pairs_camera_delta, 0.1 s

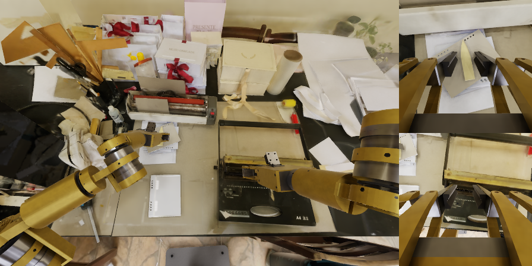R 171 115 548, -7 11 99, 100 -5 8, 35. L -172 6 749, 5 -6 100, 99 15 -4, 37. Camera 703, 4 -48 -88

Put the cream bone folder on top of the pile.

R: position x=+0 y=+0 z=+0 grip=+2 | L: position x=+0 y=-5 z=-9 rotation rx=+0.2 ry=+0.2 rz=+0.1 grip=+1
